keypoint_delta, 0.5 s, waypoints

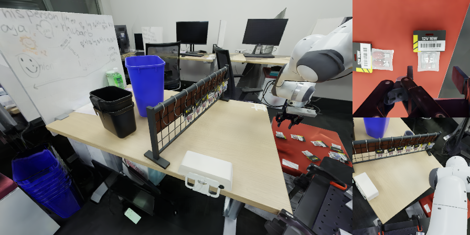R 717 571 761, 0 100 -1, -93 0 37, 58. Camera 460, -1 54 84, 100 1 0

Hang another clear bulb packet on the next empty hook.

R501558502497499503505499499
